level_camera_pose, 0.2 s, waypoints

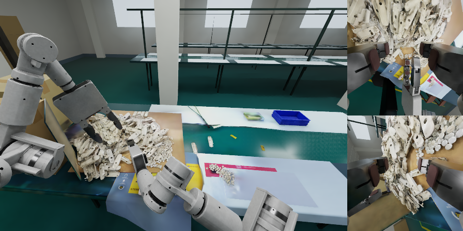R -222 593 537, -39 46 79, 19 89 -42, 99. L -333 490 571, 20 96 21, 77 -29 57, 101. Base. Camera 662, 0 55 83, 100 0 0
R444648384461546579519589458099 L417622393520596521577471557101 B500500500

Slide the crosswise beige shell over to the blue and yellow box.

R445648382462546580519589458101
